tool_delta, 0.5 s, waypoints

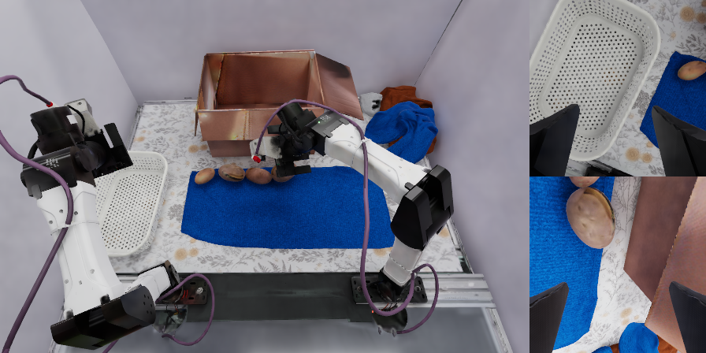R 65 674 486, -33 87 36, -18 -43 88, 91. L -389 549 374, -29 68 68, 92 0 39, 69. Camera 852, -2 86 51, 100 2 0

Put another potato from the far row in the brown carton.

R491474544517489474501 L500500500500500500501
